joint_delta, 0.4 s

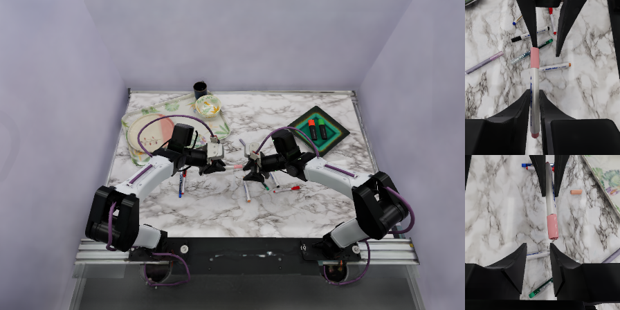R joints 34 88 49 -3 -47 -36, 247 -3 124, 1 89 -45, 100 1 4, 34. L joints -20 80 48 -17 56 46, 263 79 147, 7 -91 -41, -100 -5 -5, 13. Camera -160 54 966, 50 -1 -87, 0 -100 1

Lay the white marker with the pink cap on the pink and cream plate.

R544512468595658654501 L608491477487434463487
